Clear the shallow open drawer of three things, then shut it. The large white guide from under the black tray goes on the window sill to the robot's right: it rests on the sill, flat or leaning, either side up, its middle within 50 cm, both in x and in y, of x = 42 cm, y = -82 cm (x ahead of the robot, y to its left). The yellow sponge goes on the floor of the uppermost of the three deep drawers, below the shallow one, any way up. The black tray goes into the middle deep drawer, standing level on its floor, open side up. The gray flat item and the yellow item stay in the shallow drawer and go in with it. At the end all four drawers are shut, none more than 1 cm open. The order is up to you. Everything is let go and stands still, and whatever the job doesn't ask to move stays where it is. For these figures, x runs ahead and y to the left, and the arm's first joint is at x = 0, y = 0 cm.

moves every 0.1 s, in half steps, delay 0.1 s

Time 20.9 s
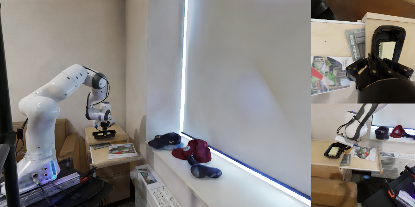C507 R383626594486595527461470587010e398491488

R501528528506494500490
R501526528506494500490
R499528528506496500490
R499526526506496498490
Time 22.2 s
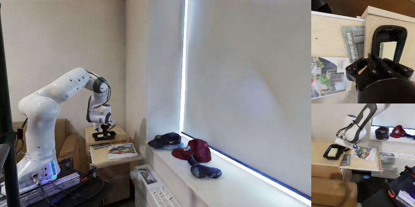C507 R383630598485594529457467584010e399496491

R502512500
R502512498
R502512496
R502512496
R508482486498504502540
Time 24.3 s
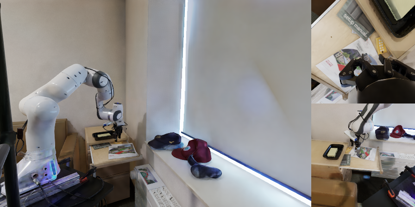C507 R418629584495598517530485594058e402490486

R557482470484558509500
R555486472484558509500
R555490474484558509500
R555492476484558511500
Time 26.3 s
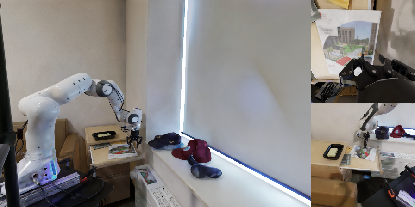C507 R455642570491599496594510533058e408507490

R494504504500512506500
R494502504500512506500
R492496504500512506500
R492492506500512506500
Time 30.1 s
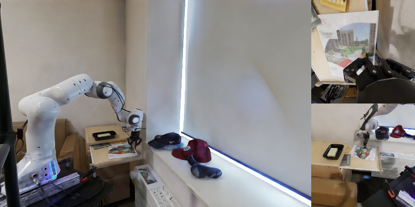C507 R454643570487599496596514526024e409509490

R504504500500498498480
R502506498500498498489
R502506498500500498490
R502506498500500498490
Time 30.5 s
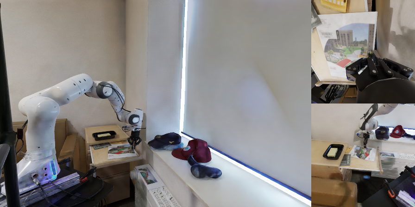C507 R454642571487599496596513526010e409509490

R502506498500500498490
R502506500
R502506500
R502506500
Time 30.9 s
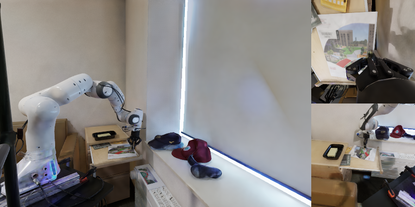C507 R454642571487599496596513527009e409509490

R502506500
R508494486
R515482474
R523476455
R532472439
R530450429
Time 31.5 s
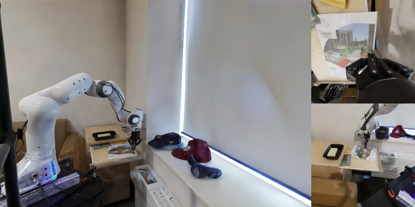C507 R456642568488599497596512527009e409507489

R527430421
R521398405
R518374389492498504490
R515400394492500504490
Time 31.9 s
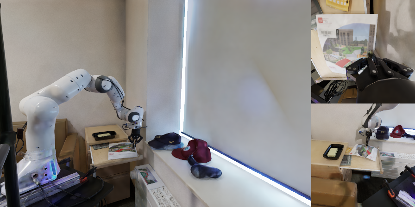C507 R457633565489599500596510527009e409499486

R511436412492500504491
R500468444492500504491
R491486474494500504491
R490490492
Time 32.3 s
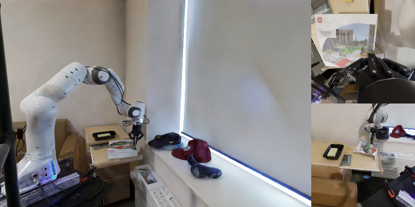C507 R460624554489599498596511527009e408488480

R492488496
R494488496
R498490496
R502490500
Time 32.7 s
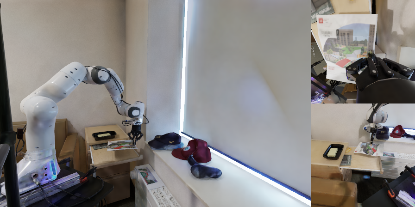C507 R459624553488599496595513527009e408487480

R504492502
R502494504
R502498504
hold
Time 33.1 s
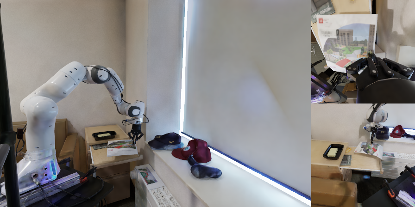C507 R459623553488599496595513527009e408487480

hold
hold
hold
hold
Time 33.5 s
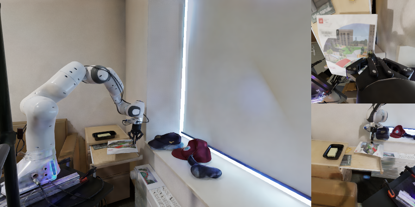C507 R459623553488599496595513527009e408487480

hold
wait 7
R499492476500484500491
R496482448500468500491
R493472420500452500491
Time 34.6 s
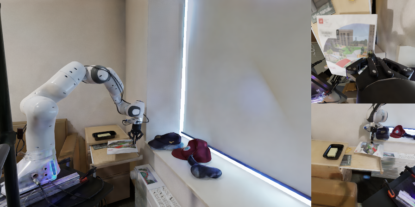C507 R459623553488599496595513529009e408486479

R491460398500444500491
R490450390502440498491
R486446387502438498491
R482446389504438498491
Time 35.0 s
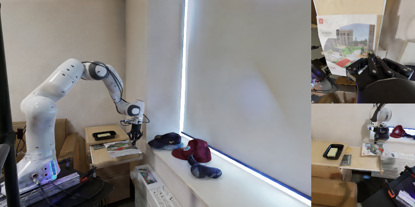C507 R459620541488599492586515549009e407480475

R477448391504436498491
R477452393504436498491
R477452393504436496491
R483454393504436496491
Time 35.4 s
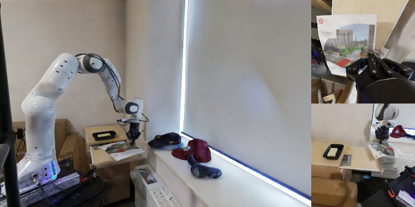C507 R458614527490599489569516571009e404472467

R487456394504436496491
R488464422504452496491
R494468422504452496491
R501470418504448496491
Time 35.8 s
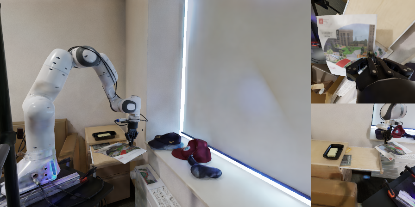C507 R458610514492599487549515586009e401465459

R500474432504456496491
R508474424504454496491
R513474418504450496491
R512476430504456496491
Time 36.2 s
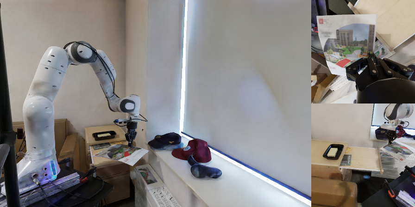C507 R459608504494599486533515593009e399461454

R518478423504454496491
R523478417504452494491
R522480425502454494491
R527480419502454494491
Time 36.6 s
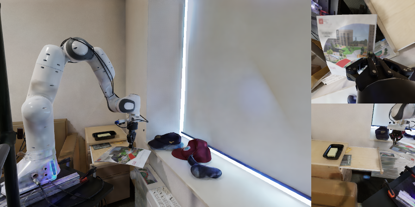C507 R462606493496599486515514598009e398459449

R531482415502452494491
R531482421502454494491
R533484417502452494491
R535482415502450494491
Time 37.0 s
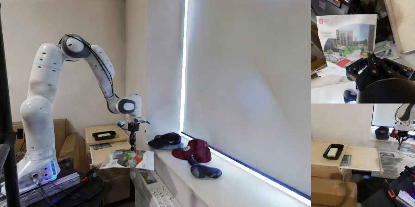C507 R467605482499599486497514599009e398457445

R532484423502454494491
R535482419502452494491
R535482415502450494491
R532482423502454494491
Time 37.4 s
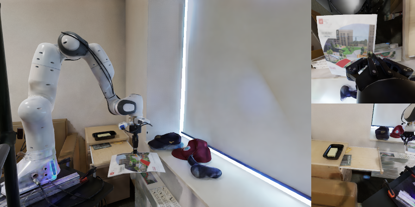C507 R472604470501599487478513597009e398456441

R535482419500452494491
R535482417500450494491
R532484425500454494491
R535484421500452494491
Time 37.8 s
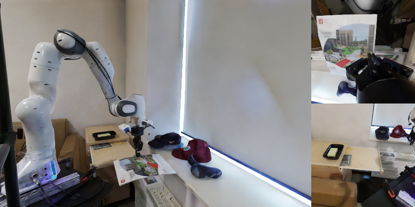C507 R478604458503599487461513591009e399456437

R537482419500450494491
R532482427500452494491
R536484423500452494491
R539484421500452494491
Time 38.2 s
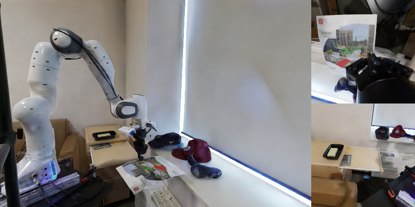C507 R483603446506599488444513582009e400456434

R538484427502454494491
R544486427502454494491
R552486428502454494491
R556488434502456494491
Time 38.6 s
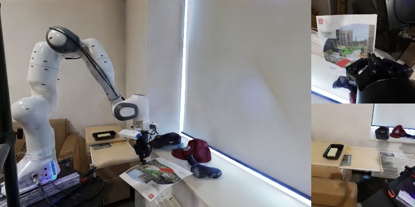C507 R488602434508599490429513570009e401456430

R562492432502456494491
R568496434500454494491
R570500434500454494491
R576502436500454494491
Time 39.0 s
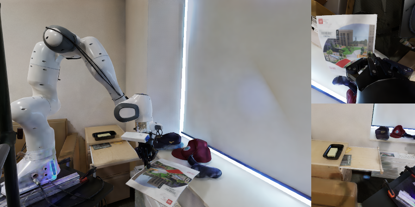C507 R494600422510599492418513556009e402457426

R580504437502456494491
R582504435502456494491
R565504454502466494491
R567504454500466496491
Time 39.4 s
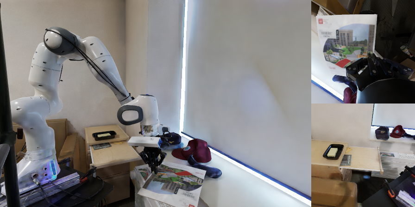C507 R503600411513599494409514540009e407459422

R569502454500464496491
R578500446500460496491
R565502456502468498491
R568502452502468498491
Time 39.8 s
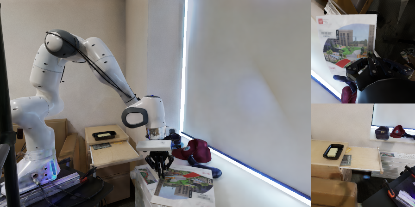C507 R511600403515599496405515527009e412462417

R574504450502466498491
R582502447502462496491
R569504456502470496491
R571504454502470496491
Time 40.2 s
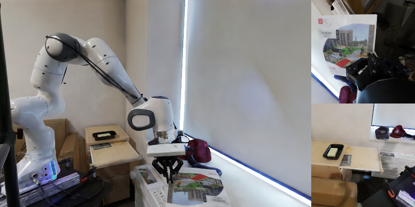C507 R520599395515599498402515514009e416467413

R576506452502468496491
R584504447502464496491
R571504456502470496491
R577506456502470496491
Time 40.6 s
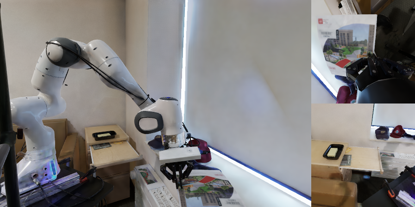C507 R528599387516599499401516501009e420472408

R585510461502468496491
R595510459502464496491
R607516465502466496491
R613522474502466494491
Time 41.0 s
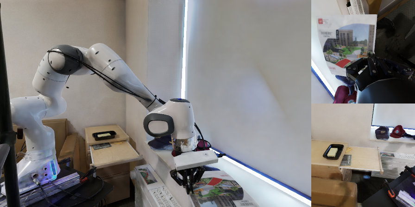C507 R538600381516599502402516489009e425479403

R611526482502470494491
R610532498502474494491
R610536508500476494491
R598532509500480494491
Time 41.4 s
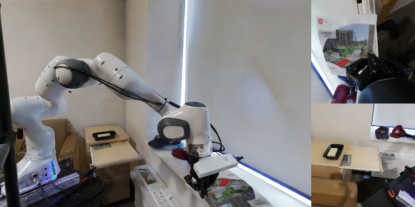C507 R551603381516599505404517478009e433491401

R594540511498482496491
R586544509498484496491
R578544504496486494491
R562536498496488494491
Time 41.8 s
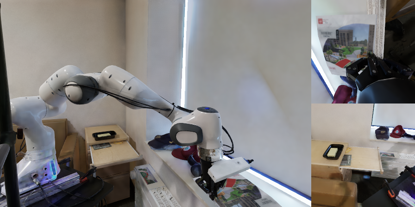C507 R561607385516598508406518472009e439504402

R546538491496490494491
R532534485496492496491
R525532483496492496491
R519528483496494496491
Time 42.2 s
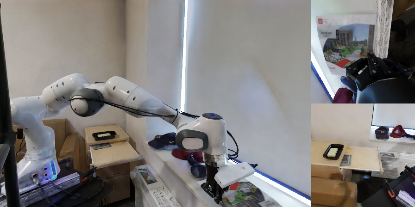C507 R566613386517598508406518470009e442514403

R517526485496494496491
R514522486496494496491
R512522486496494496491
R512522486496492498491
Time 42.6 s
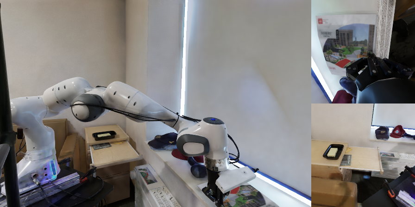C507 R567617386517598508406519470009e443519403

R512518486496492498491
R510512486496494496491
R510508486496494496491
R508504486496494496491
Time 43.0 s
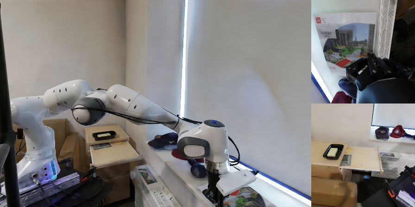C507 R568619386517598508407518469009e443522403

R509502484496494496491
R508502486496494496491
R508504488496496496491
R506504492
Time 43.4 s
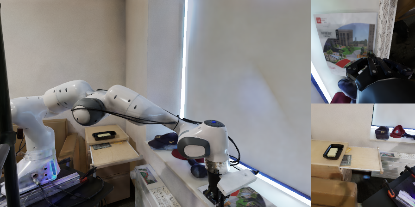C507 R568619385517598507407518468009e443522403

R504502494
R504500496
hold
hold
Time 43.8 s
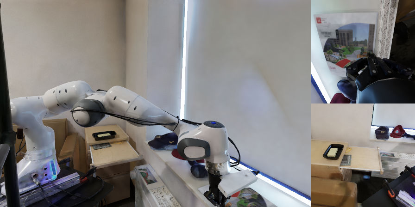C507 R569619384518598507408519467009e443523403

hold
hold
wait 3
R498502500500500502521
R498502500500500502521
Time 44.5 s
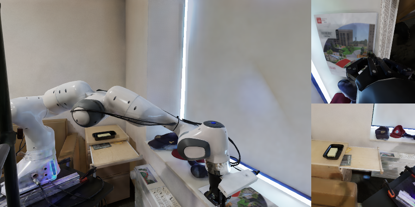C507 R569619384519598507408520467009e443523403

R498502500500500502520
R498502500500500502512
hold
hold
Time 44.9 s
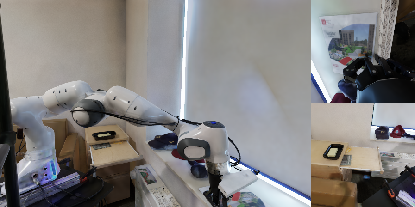C507 R569619384519598507408520467030e443523403

hold
hold
hold
hold
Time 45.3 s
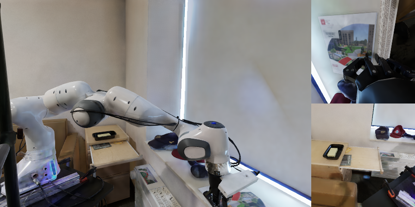C507 R569619384518598507408519467030e443524403

hold
hold
R494466504
R488434508500502500500
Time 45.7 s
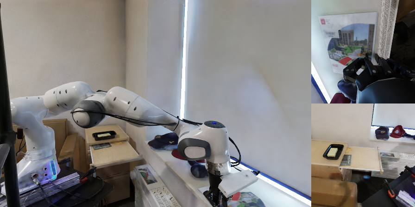C507 R569619385518598507408519467030e443523403

R461430523500508502500
R433434540500512506500
R406448551500518510500
R413466541500514508500
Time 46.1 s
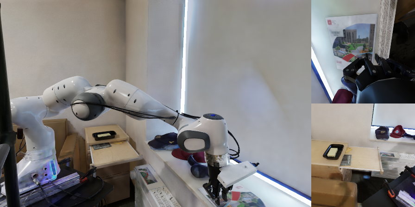C507 R568612387518598506407519468030e442515403

R403476539498516508500
R395482539498518508500
R385486542498522508500
R399484533496520506500
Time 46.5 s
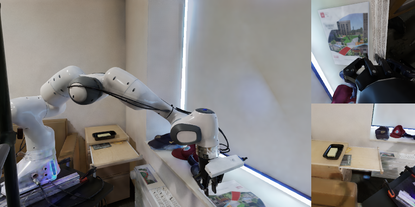C507 R559610395515599506405516473030e439502405

R397480535496520506500
R393478537496520506500
R387478542496522506500
R403478533496520504500
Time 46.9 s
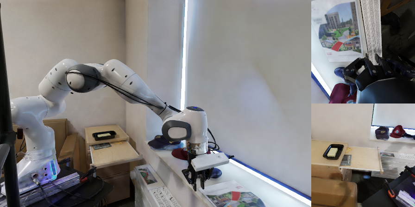C507 R549610401511599505403512480030e435492408

R403480537496520504500
R401480541496522504500
R394482547496524504500
R411482537496522502500
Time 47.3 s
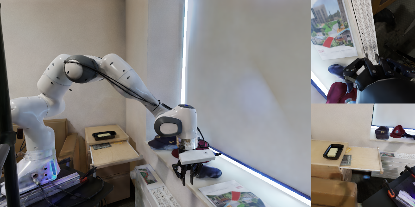C507 R539609408507600504401508487030e431484411

R409484539498522502500
R409486543498524502500
R402488549498528502500
R417488539498524500500
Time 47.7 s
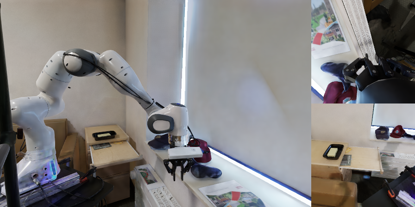C507 R529609416504600502400504495030e428478415

R417488545498524500500
R416490547500526500500
R410492555500530500500
R425490544500526500500
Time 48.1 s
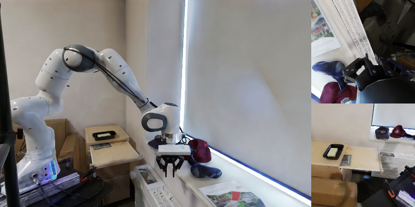C507 R520610424502600501400502504030e424474419

R424492548502528500500
R424494552502530500500
R420498559502532500500
R433496546502528500500
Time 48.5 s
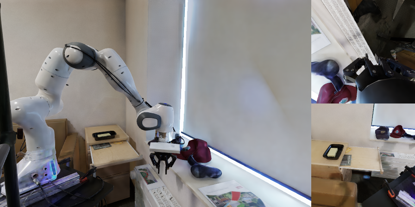C507 R511612433499600501401499514030e422471423

R432496550502528498500
R432498552502532498500
R428502560502534500500
R436498548502530500500
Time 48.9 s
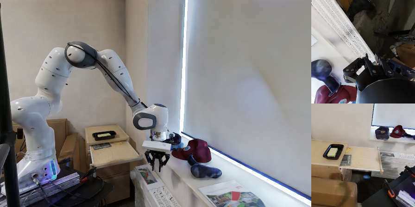C507 R504614442497600502403497525030e420469427

R438500550502530500500
R438502552502532498500
R434504560502536498500
R442500546502530498500
